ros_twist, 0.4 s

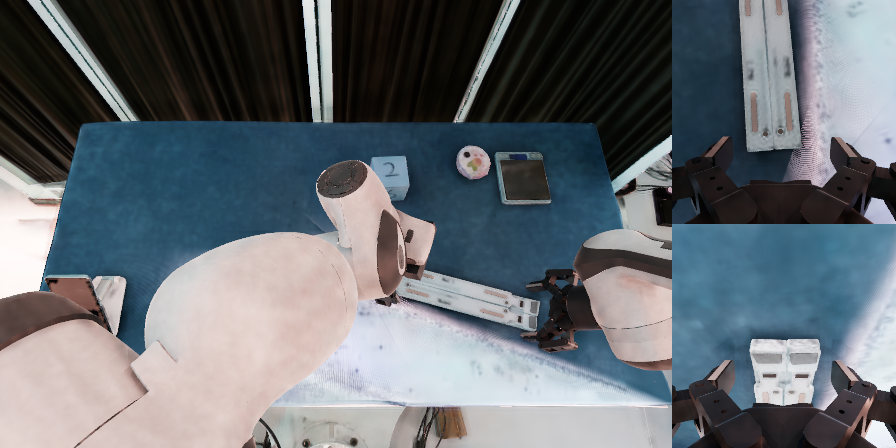R 402 -370 22, 9 43 -90, -98 20 0, 85. L 443 -123 59, -11 -37 -92, -96 29 0, 85. Camera 207 -9 870, 38 2 -93, 7 -100 1

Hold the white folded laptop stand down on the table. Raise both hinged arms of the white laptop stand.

right_twist: {linear: {x: 0.000, y: 0.000, z: 0.000}, angular: {x: 0.00, y: 0.00, z: 0.00}}
right_gripper: {position: 0.085}
left_twist: {linear: {x: -0.001, y: -0.021, z: -0.040}, angular: {x: -0.04, y: 0.00, z: 0.08}}
left_gripper: {position: 0.085}
